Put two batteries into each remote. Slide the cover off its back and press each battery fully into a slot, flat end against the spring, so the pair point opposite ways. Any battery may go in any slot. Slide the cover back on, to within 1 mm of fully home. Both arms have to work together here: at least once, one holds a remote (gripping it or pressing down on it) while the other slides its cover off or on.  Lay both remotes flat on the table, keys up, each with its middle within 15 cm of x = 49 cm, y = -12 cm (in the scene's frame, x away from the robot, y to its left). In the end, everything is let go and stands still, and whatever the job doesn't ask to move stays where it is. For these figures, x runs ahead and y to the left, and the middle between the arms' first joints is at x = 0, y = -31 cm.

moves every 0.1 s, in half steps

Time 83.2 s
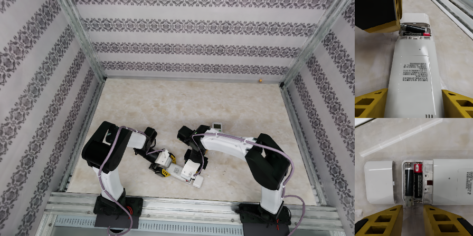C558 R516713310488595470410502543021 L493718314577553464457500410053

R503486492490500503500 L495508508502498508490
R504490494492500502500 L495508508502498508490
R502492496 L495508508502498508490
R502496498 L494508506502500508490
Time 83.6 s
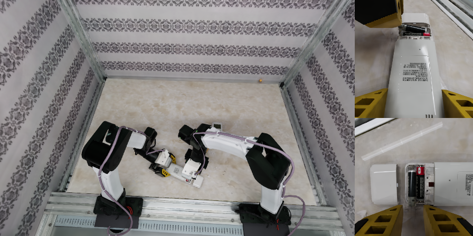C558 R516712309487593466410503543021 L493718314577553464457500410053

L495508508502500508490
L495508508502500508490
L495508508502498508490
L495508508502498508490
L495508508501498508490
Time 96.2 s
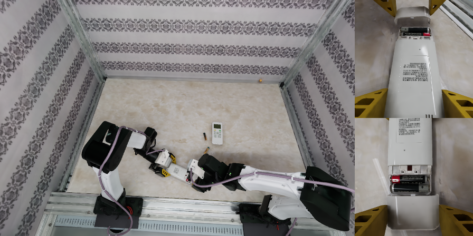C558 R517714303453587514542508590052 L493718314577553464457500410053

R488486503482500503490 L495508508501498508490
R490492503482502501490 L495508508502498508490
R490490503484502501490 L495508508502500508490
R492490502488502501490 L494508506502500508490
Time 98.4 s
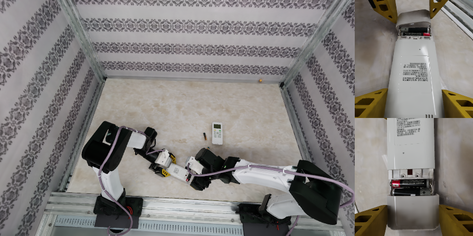C558 R516715303455589504544518588052 L493718314577553464457500410053

R486500507504500508490 L495508508501498508490
R486498505504500508490 L495508508501498508490
R486500501504500506490 L495508508502498508490
R488500497504500506490 L495508508502498508490
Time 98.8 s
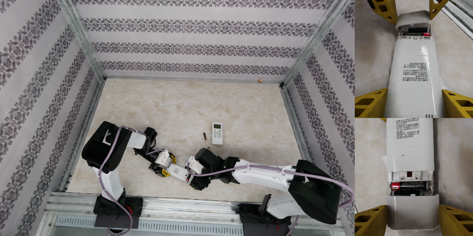C558 R516715304454589505545519588052 L493718314577553464457500410053

R488502497508500503490 L495508508502498508490
R488504497512500501490 L495508508502498508490
R490508497518498499490 L495508508502498508490
R494510500522498495490 L495508508502498508490
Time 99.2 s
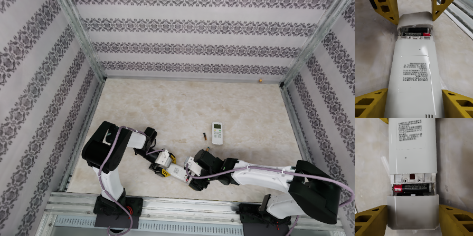C558 R515715303455589507545516588052 L493718314577553464457500410053

R496514502526500494490 L495508508502498508490
R498516500526500492490 L495508508502498508490
R500516500524500494490 L495508508502500508490
R500514502520500495490 L495508508502498508490
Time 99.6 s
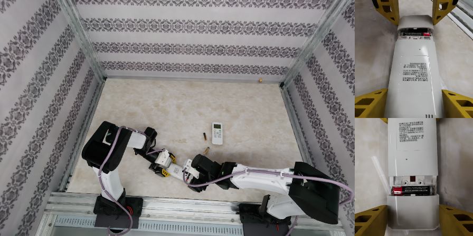C558 R514716303458589514545507589052 L493718314577553464457500410053

R500512502516500497490 L495508508501498508490
R500512500510500499490 L494508506501498508490
R500510498508500499490 L495508508502500508490
R502510498508500499490 L495508508502498508490
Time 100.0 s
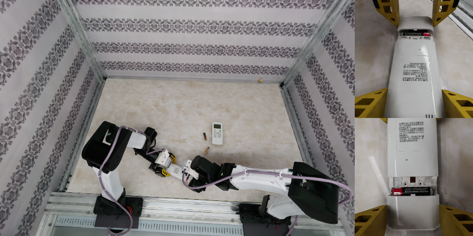C558 R514716303458589517545504589052 L493718314577553464457500410053

R502510498508498499490 L495508508501498508490
R502508498506498500490 L494508506501498508490
R502506498 L495508508502498508490
R504506498 L495508508502498508490
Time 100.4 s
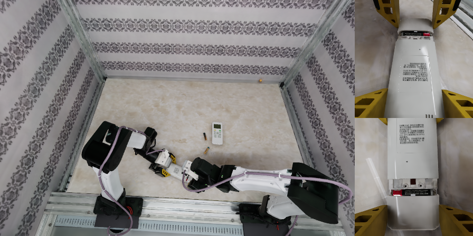C558 R514717304458588520545501590052 L493718314577553464457500410053

R506506498 L495508508502500508490
R506506498 L495508508502498508490
R506506498 L495508508502498508490
R506506496 L495508508501498508490
R506506496 L495508508502498508490
R500506500 L496508506502498508490
R494504502 L496508506502498508490
R484504507 L498508506502498508490
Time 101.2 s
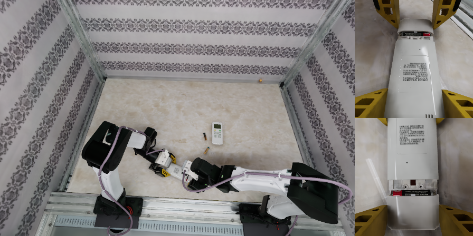C558 R513717304457588520544501590052 L493718314577553464457500410053

R479504511 L500508506502498508490
R481502509 L498508506502498508490
R483500509 L500508506502498508490
R483500509498500496490 L500508506502498508490
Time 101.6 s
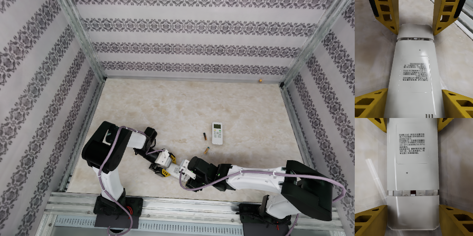C558 R511717305458588520544501590052 L493717314577553464457501410053

R479498511 L500508506502498508490
R483498509 L500508506502498508490
R483500509 L500508506502498508490
R477498511 L500508506501498508490
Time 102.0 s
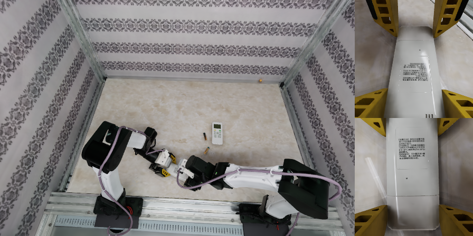C558 R510717306460590519545501590052 L493717314577553464457501410053

R475498512 L500508506502498508490
R475498512 L500508506502498508490
R475498512 L500508506502498508490
R475498512 L500508506501498508490
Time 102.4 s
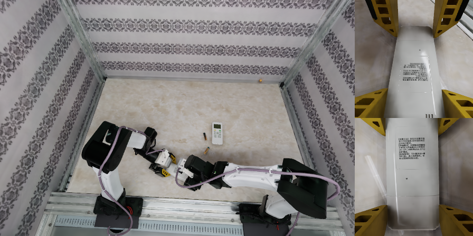C558 R510717306461590518545501590052 L493717314577553464457501410053

R475498512 L500508506501498508490
R475498512 L500508506502498508490
R475498512 L500508506502498508490
R475498512 L500508506501498508490
R475498512 L500508506501498508490
R475498512 L500508506502498508490
R475498512 L500508506502498508490
R475498512 L500508506502498508490
R475498512 L500508506501498508490
R475498512 L500508506501498508490
R484500507 L500508506501498508490
R496500502 L500508506502498508490
R496500502500498506520 L500508506502498508490
R494500502500498506520 L500508506501498508490
R492498502500498504515 L500508506502498508490
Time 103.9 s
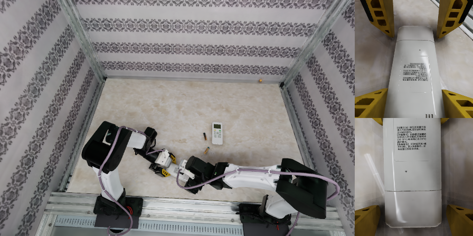C558 R512719305463591518544501590070 L493717314577553464457500410053

R485486509502500508500 L500508506502498508490
R483484511504500508500 L500508506502498508490
R483484509502500508500 L500508506502498508490
R485478509502500508500 L500508506502498508490
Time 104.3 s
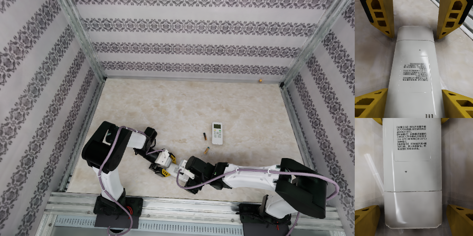C558 R511719305462591518544501590070 L493717314577553464457500410053

R488474507502500508500 L500508506502498508490
R496460502502500506500 L500508506502498508490
R504444498502500506500 L500508506502498508490
R522422493502500508500 L500508506502498508490
R537410488500502506500 L500506506502498508490
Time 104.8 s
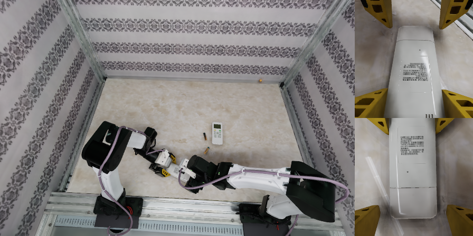C558 R512713305459589520544501590070 L493717314577553464457500410053

R548414493495506508500 L500498506502498508490
R554430499487510509500 L500488506502498508490
R545450521479518515505 L502472506502498508490
R532462532475522522505 L502456508502498506490
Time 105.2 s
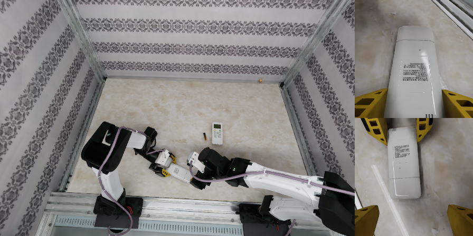C558 R518702308453586520550508586074 L493717314576554464457500410053

R517468543472524528506 L507442518508498501490
R505464548470524534500 L516432527514498493490
R497460554470524540505 L531428544523498481490
R488456561473524546500 L544424559532498470490
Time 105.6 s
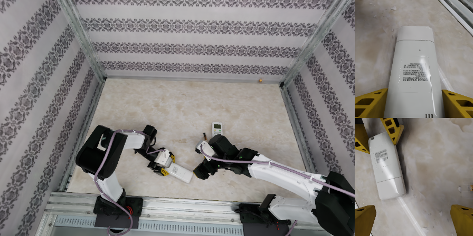C558 R522701315447583516560523577079 L492716315573560466456502410053

R482452569475524550506 L557418573542500459490
R478448571475522552500 L568410586551502451490
R479444575477522552506 L572402590557504446490
R479442577477520554500 L574394590558506442490
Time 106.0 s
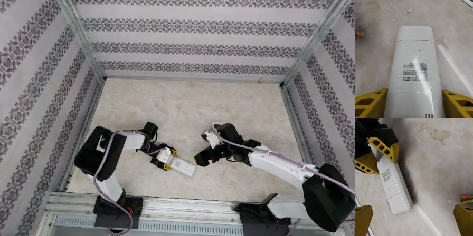C558 R523699327433573515565547560087 L496714323577560477457522412053

R483440575477518554505 L573386584560508440490
R487440575475518554500 L573378576560512438490
R488438571475516556500 L572372566560516436490
R490436569475514556500 L570370554558520436490
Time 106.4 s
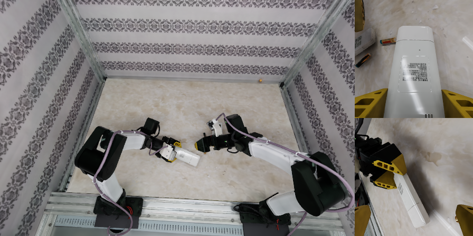C558 R523695338421559515559568543091 L501710334584554491461548421053

R492434563475512556500 L565368542556522434490
R494430561477510556500 L560370530556526436490
R495426552477508556500 L555376519554528438490
R497422548475506556500 L553380513556532440490
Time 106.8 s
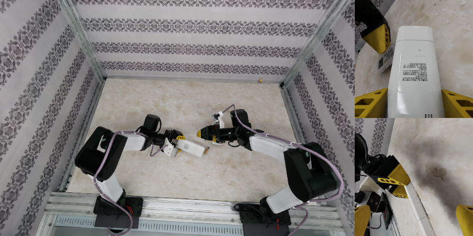C558 R524691347411542516545585527091 L507703341591542501469571437053

R498420536475502556500 L548382503556534442490
R500418526475498556500 L544384497557536444490
R502422504473494554500 L539378488559538446490
R505430482471490552500 L535374482561538448490
